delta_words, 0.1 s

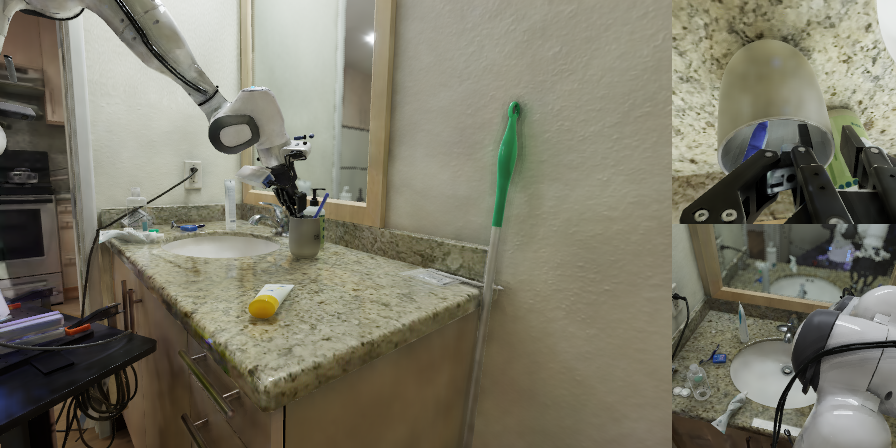R -104 125 926, 24 91 35, -64 -12 76, 29. Camera 228, 0 15 99, 100 -3 0

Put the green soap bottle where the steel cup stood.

R left 4 up 20 near 5 tipaway 0 close 1
